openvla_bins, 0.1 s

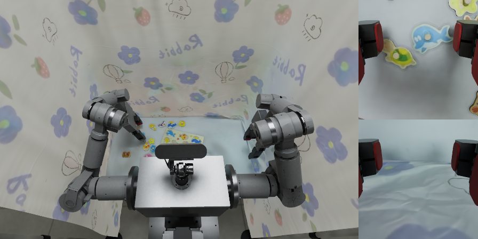R 441 175 1180, 1 54 84, -4 -84 54, 106. L -279 81 1378, 19 43 88, 22 85 -47, 106. Camera 1245, -2 -55 -83

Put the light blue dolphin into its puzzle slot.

128 128 128 128 128 128 255 132 136 128 128 128 128 255
